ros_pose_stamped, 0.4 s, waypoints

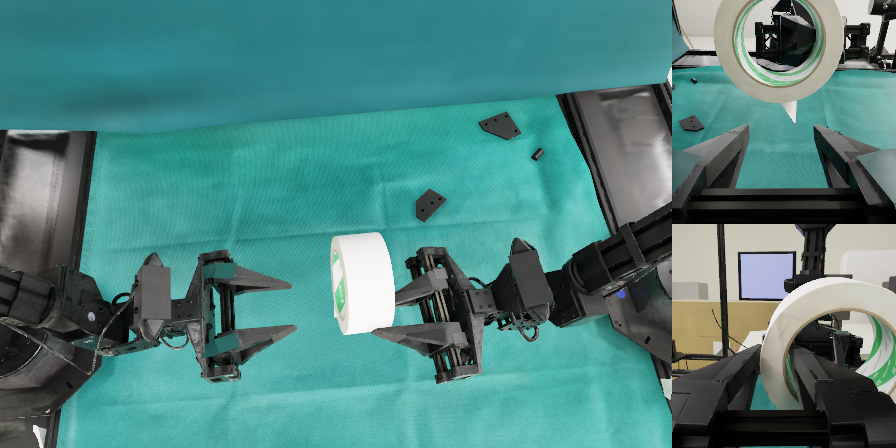R -51 -22 209, -11 93 36, 99 11 1, 19. L -14 89 165, 6 -100 -1, -100 -6 1, 46. Camera -195 28 780, 42 -1 -91, -8 -100 -2
right_pose: {position: {x: -0.0508, y: -0.0223, z: 0.2095}, orientation: {x: -0.375, y: -0.425, z: -0.552, w: 0.612}}
right_gripper: {position: 0.0192}
left_pose: {position: {x: -0.0144, y: 0.0885, z: 0.1650}, orientation: {x: 0.520, y: -0.486, z: 0.510, w: 0.483}}
left_gripper: {position: 0.0464}

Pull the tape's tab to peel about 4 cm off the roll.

right_pose: {position: {x: -0.0562, y: -0.0265, z: 0.2060}, orientation: {x: -0.370, y: -0.421, z: -0.545, w: 0.623}}
right_gripper: {position: 0.0000}
left_pose: {position: {x: -0.0165, y: 0.0844, z: 0.1672}, orientation: {x: 0.514, y: -0.483, z: 0.515, w: 0.487}}
left_gripper: {position: 0.0458}
